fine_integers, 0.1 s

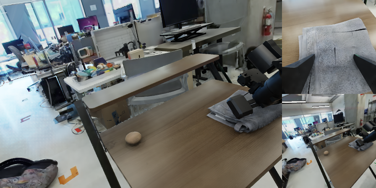R 500 -65 30, 64 -16 -75, -23 -97 1, 84. Camera 193 428 372, 84 -37 -40, -48 -85 -21
50028,-6505,2985,28414,-3184,10638,8422

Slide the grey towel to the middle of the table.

52346,-2094,3123,28225,-3219,11015,8598
